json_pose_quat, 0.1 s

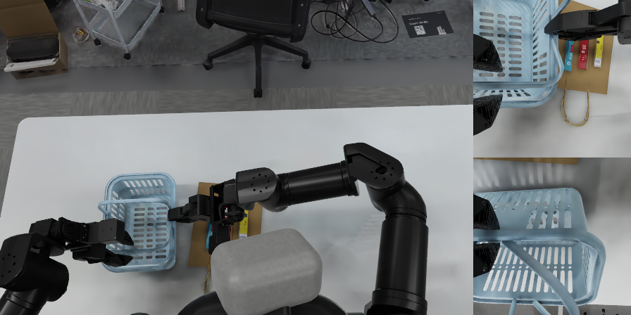R 319 221 144, 0 71 -70, -1 70 71, 14. L 219 316 215, 1 -43 -90, -100 -3 1, 28. Camera 23 32 1295, 38 1 -92, -2 -100 -1
{"right": {"position": [0.319, 0.221, 0.144], "rotation": [0.000, -0.006, 0.923, 0.385], "gripper": 0.014}, "left": {"position": [0.219, 0.316, 0.215], "rotation": [0.155, 0.701, -0.679, 0.154], "gripper": 0.028}}

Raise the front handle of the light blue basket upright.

{"right": {"gripper": 0.000}, "left": {"position": [0.234, 0.314, 0.221], "rotation": [0.155, 0.700, -0.680, 0.157]}}
